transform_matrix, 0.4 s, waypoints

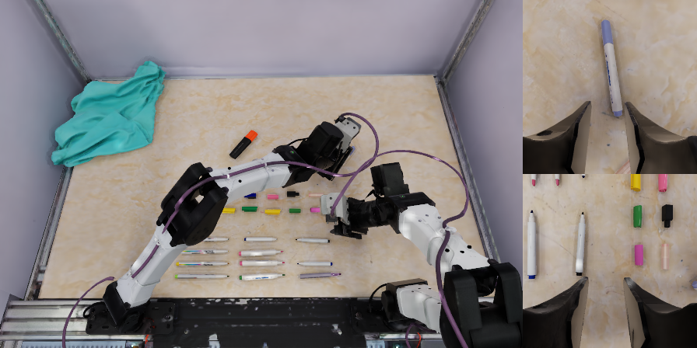R 208 -175 74, 15 75 -64, 98 -1 21, 38. L 390 -193 58, 56 -55 -62, -71 -71 -1, 32. Camera -156 -26 969, 49 2 -87, 0 -100 -3
right matrix: -0.153 0.977 0.147 0.208 0.661 -0.009 0.751 -0.175 0.735 0.212 -0.644 0.074; gripper: 0.038
left matrix: 0.436 -0.706 0.558 0.390 -0.443 -0.708 -0.550 -0.193 0.784 -0.008 -0.621 0.058; gripper: 0.032

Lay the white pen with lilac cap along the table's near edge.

right matrix: -0.163 0.976 0.144 0.208 0.652 -0.003 0.758 -0.174 0.740 0.218 -0.636 0.075
left matrix: 0.474 -0.600 0.644 0.403 -0.356 -0.800 -0.484 -0.200 0.806 0.000 -0.593 0.050; gripper: 0.033
